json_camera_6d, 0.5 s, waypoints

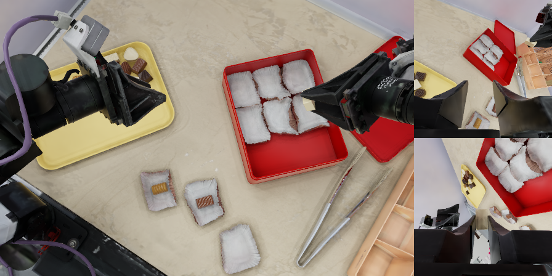R 173 -65 580, -51 -29 81, 47 69 55, 21. L -95 -81 598, 79 -44 43, 61 45 -66, 47. Camera 751, 0 -27 -96
{"right": {"position": [0.173, -0.065, 0.580], "rotation": [0.718, -0.661, 0.218, 0.469, 0.690, 0.551], "gripper": 0.021}, "left": {"position": [-0.095, -0.081, 0.598], "rotation": [-0.095, -0.779, -0.620, 0.607, 0.448, -0.656], "gripper": 0.047}}

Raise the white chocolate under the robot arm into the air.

{"right": {"position": [0.231, -0.064, 0.607], "rotation": [0.672, -0.741, -0.007, 0.678, 0.611, 0.409], "gripper": 0.013}, "left": {"position": [-0.155, -0.095, 0.640], "rotation": [0.073, -0.833, -0.549, 0.783, 0.388, -0.485], "gripper": 0.047}}
